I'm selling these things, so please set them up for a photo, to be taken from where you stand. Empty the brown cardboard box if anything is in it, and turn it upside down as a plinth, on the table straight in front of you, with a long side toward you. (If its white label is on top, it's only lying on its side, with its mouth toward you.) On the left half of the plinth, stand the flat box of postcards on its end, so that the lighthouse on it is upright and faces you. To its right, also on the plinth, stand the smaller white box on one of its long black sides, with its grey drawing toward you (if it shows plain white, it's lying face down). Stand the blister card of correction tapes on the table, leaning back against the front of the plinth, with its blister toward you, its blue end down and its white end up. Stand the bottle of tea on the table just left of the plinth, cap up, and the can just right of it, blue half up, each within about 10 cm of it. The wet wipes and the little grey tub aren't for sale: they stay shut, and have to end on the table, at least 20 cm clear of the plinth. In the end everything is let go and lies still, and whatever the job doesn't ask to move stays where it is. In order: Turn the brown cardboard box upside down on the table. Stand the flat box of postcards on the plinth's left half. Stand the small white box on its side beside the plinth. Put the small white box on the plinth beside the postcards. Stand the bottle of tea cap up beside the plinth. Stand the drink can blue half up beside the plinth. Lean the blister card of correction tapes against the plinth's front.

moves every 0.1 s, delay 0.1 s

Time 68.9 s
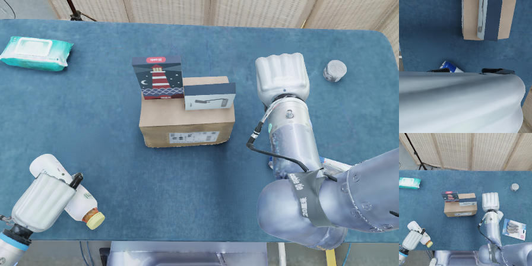C567 R539620322495599508491491599053e553528265 L428669285499594534564474573056e390591204

L510489524491495484490
L510490523491496484490
L510491522491496484490
L510491522491496484490
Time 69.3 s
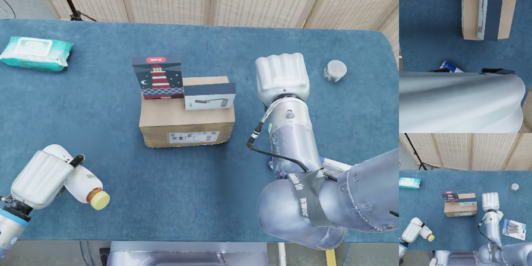C567 R539620322495599508491491599053e553528265 L432665294520595523551470580056e388588209

L511491522491496484490
L510491523491496484490
L510491523491496484490
L510491523491496485490
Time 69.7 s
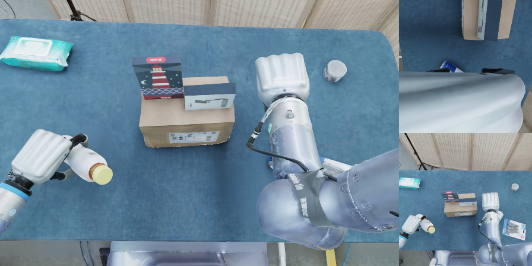C567 R539620322495599508491491599053e553528265 L436660304545589511537470588056e387586218

L510492522491496484490
L510493522491496484490
L508495522491496485490
L507496521491495484490
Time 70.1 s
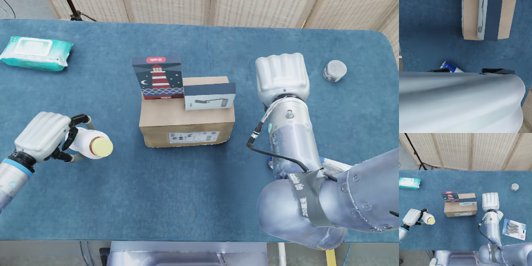C567 R539620322495599508491491599053e553528265 L440657312563578504526474593056e387585225

L507497521492495484490
L507499521491496484490
L508499521491496484490e507499525
L508499521491496485490
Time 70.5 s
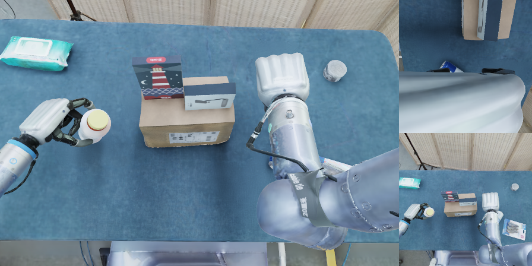C567 R539620322495599508491491599053e553528265 L443655321582558500512483598056e389585234

L509498521491496484490
L508498521492496485490
L507502519492497486490
L507504518492497486490
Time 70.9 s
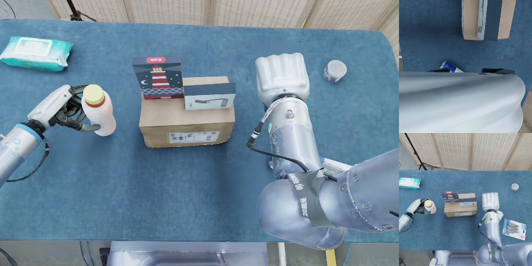C567 R539620322495599508491491599053e553528265 L446654329592539500503493600056e392586241

L505511513495498491490
L504515509497499494490
L503512504498499497490
L502509502
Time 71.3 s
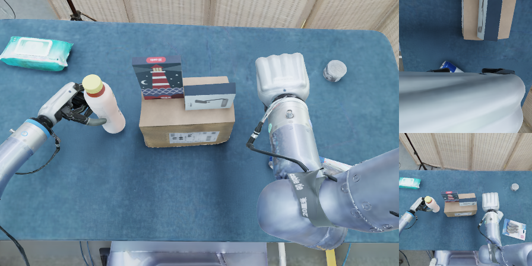C567 R539620322495599508491491599053e553528265 L448659333596526500500500600056e398590247

L501508502
L500509502
L501508501
L501505501
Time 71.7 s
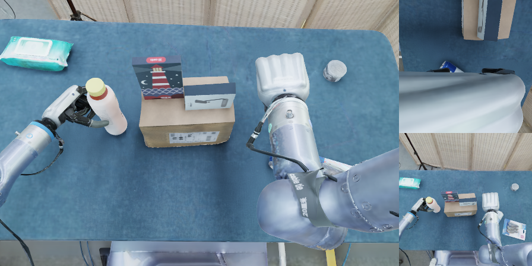C567 R539620322495599508491491599053e553528265 L448662333597526501499500600056e400593248

L500505501
L500506501
L500507501
L500504501
